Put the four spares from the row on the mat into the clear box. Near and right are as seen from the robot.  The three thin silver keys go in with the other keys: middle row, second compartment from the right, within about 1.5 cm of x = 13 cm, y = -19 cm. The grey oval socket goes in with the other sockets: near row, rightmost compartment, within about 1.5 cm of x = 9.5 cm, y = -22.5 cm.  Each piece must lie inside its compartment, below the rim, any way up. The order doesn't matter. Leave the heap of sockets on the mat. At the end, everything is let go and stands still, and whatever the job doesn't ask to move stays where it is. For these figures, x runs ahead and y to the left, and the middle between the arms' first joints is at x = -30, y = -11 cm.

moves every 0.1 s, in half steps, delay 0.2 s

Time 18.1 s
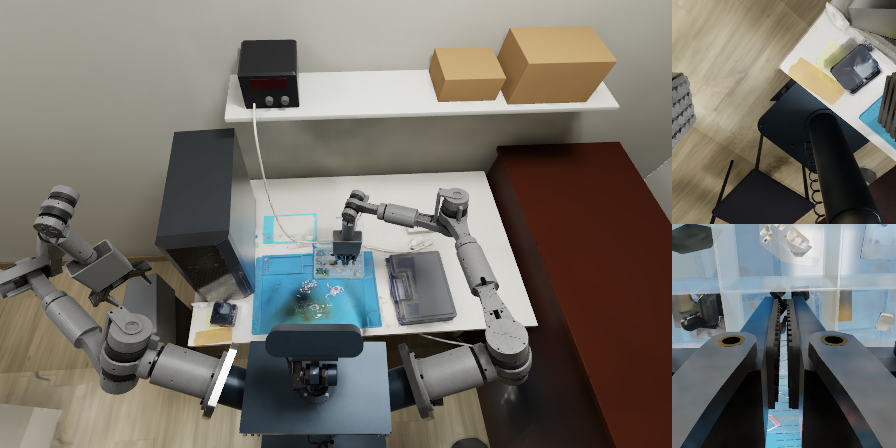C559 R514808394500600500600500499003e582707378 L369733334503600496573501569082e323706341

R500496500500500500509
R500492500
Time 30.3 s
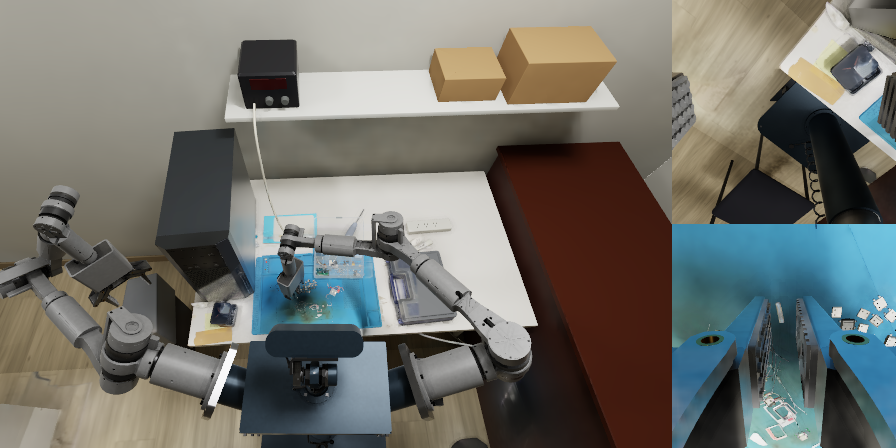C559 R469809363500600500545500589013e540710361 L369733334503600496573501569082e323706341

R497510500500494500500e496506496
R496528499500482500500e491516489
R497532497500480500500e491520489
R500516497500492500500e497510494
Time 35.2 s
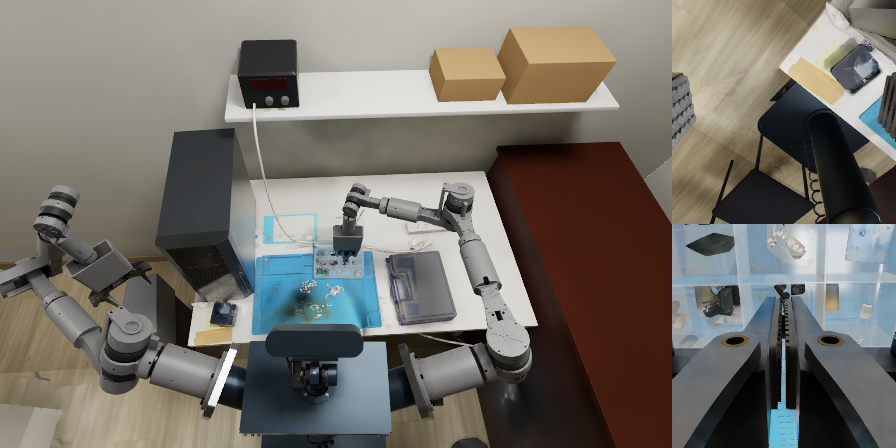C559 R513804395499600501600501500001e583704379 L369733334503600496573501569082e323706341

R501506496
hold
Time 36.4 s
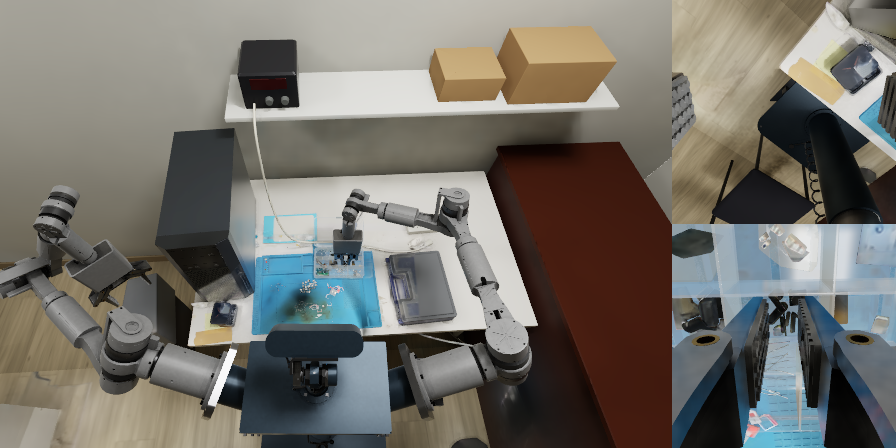C559 R514806394500600499600500500015e583705379 L369733334503600496573501569082e323706341

R500452503
R499474501
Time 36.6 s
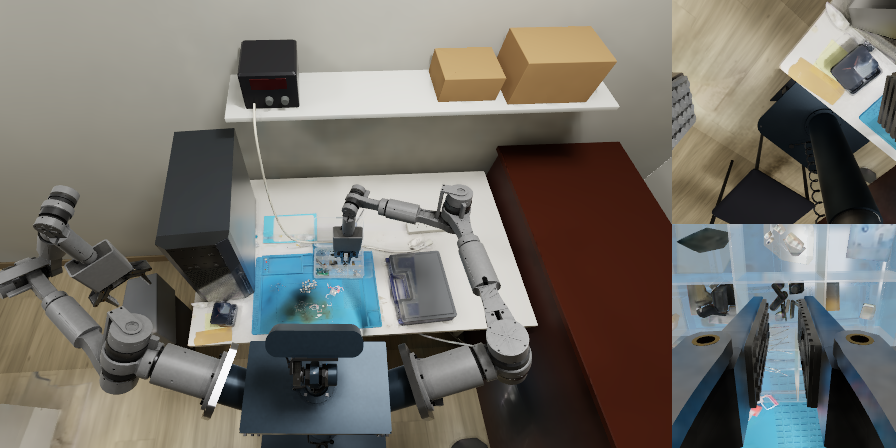C559 R514800394500600500600500500015e583702379 L369733334503600496573501569082e323706341

R499494501
hold
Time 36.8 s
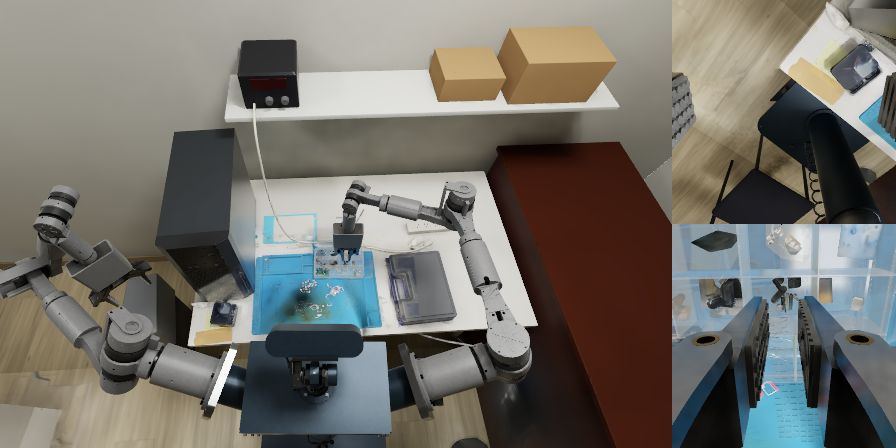C559 R513796394500600500600500501015e583700379 L369733334503600496573501569082e323706341

hold
R512474493500500500540
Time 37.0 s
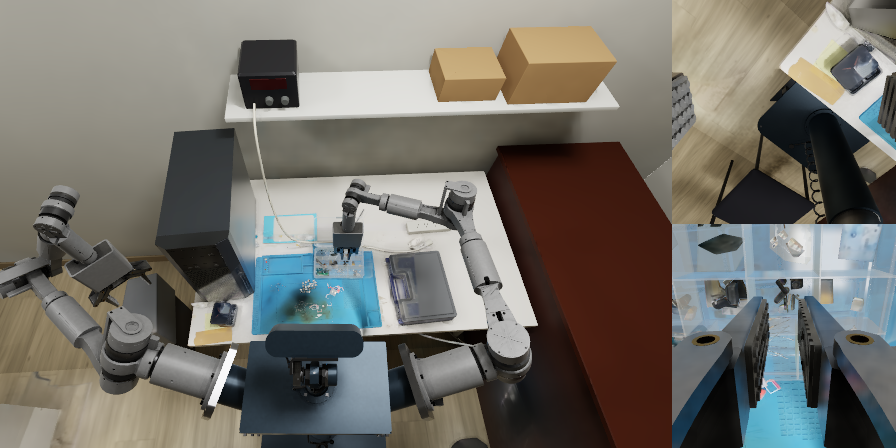C559 R513796394500600500600500500015e583700379 L369733334503600496573501569082e323706341

R524448484500500500540
R515464492501500501540
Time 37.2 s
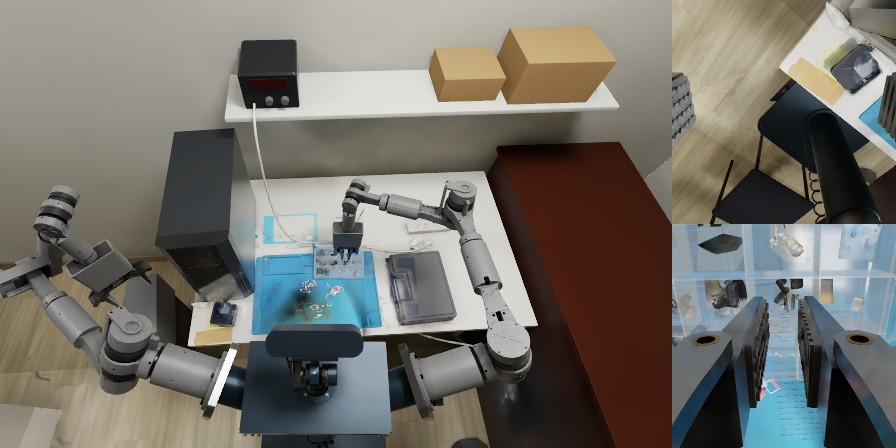C559 R515794393500600499600500500026e585698380 L369733334503600496573501569082e323706341

R504490501501500501535
R503500500500500500524
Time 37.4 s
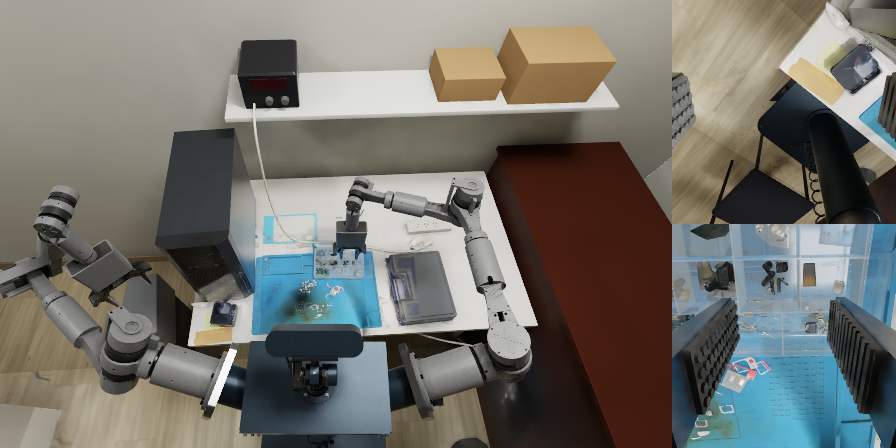C559 R516789392499600500600501500057e587696380 L369733334503600496573501569082e323706341

R500502500500500500513
hold
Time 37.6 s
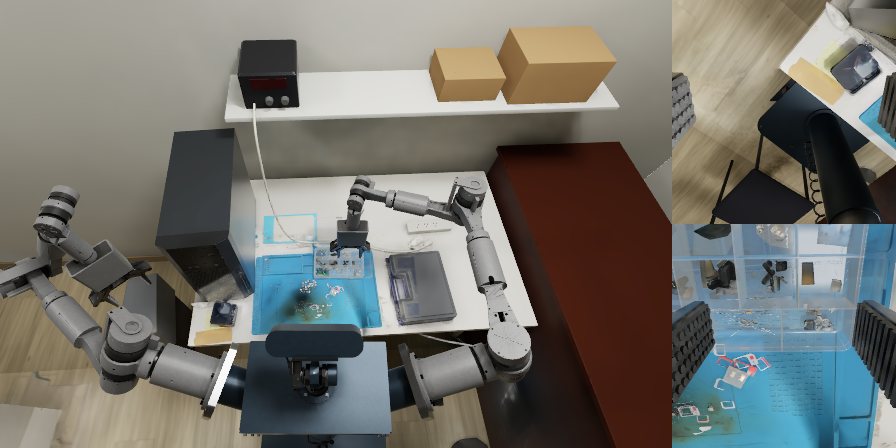C559 R517789392499600500600501500077e588695380 L369733334503600496573501569082e323706341

hold
hold
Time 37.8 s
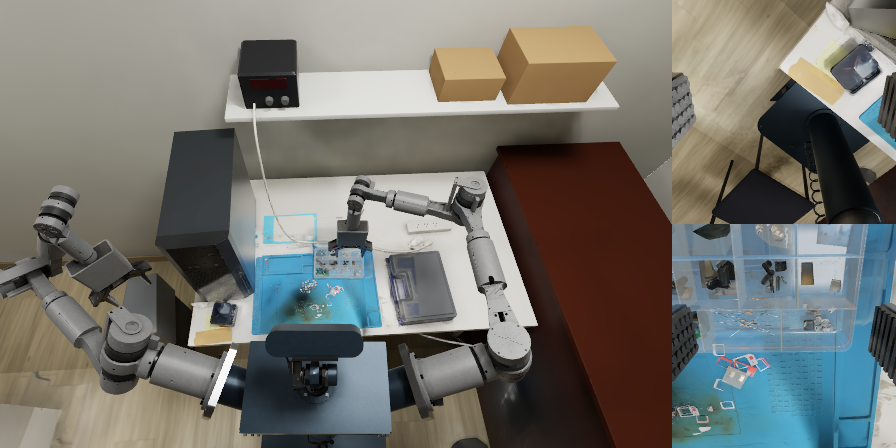C559 R517789392499600500600501500080e588695380 L369733334503600496573501569082e323706341

hold
hold
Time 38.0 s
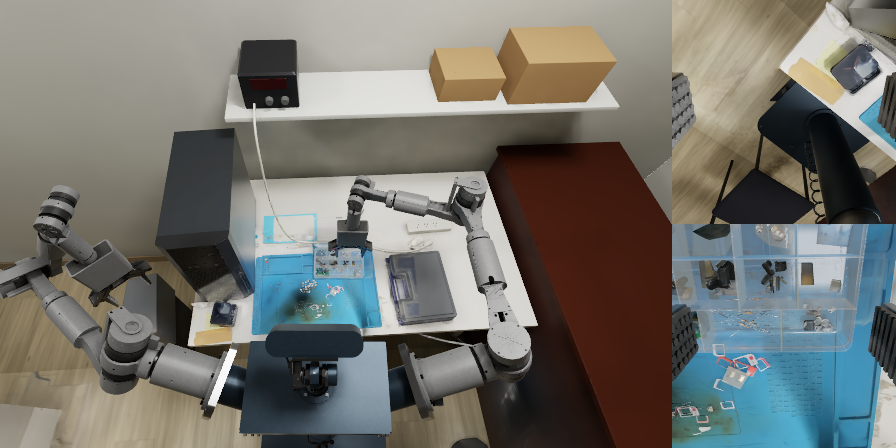C559 R517789392499600500600501500080e588695380 L369733334503600496573501569082e323706341

hold
hold
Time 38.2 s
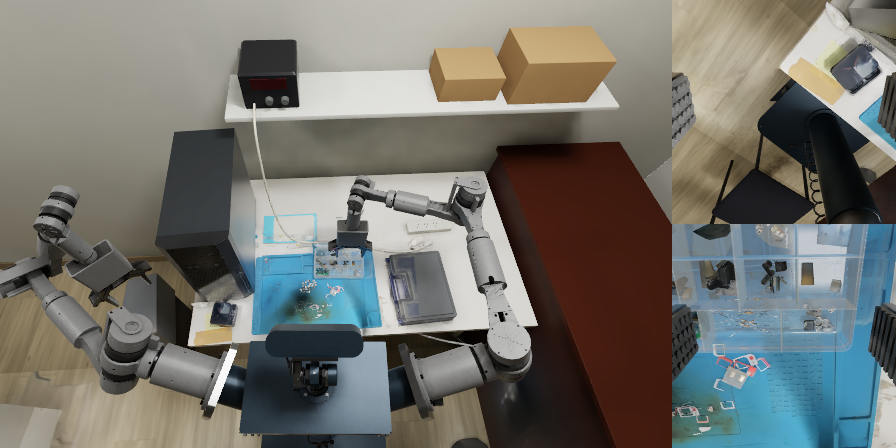C559 R517789392499600500600501500080e588695380 L369733334503600496573501569082e323706341

hold
hold
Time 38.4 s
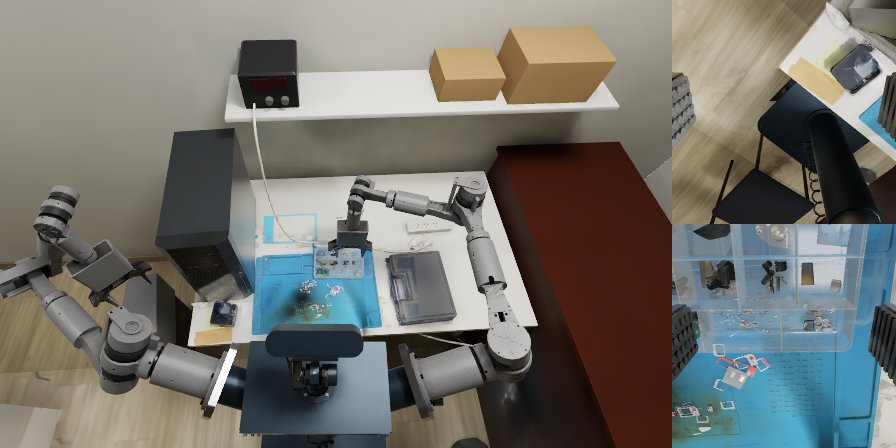C559 R517789392499600500600501500080e588695380 L369733334503600496573501569082e323706341

hold
hold
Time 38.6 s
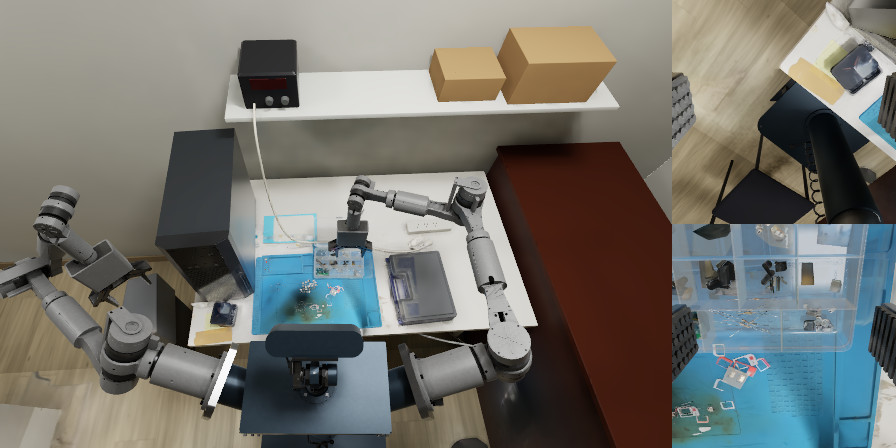C559 R517789392499600500600501500080e588695380 L369733334503600496573501569082e323706341

hold
hold
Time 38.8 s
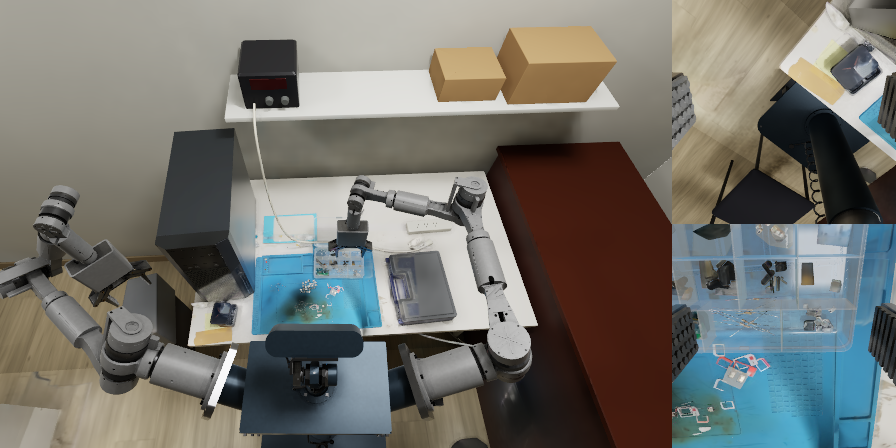C559 R517789392499600500600501500080e588695380 L369733334503600496573501569082e323706341

done
